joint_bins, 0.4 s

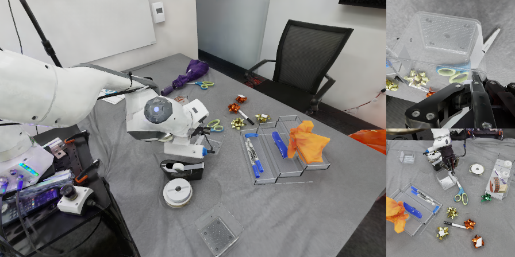R joints -87 56 52 -122 -15 171 -77, 586 -265 83, 56 29 -78, -56 82 -10, 3. Camera 263 -724 617, 40 62 -67, 81 -58 -6

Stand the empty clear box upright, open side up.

131 134 124 132 128 129 125 0
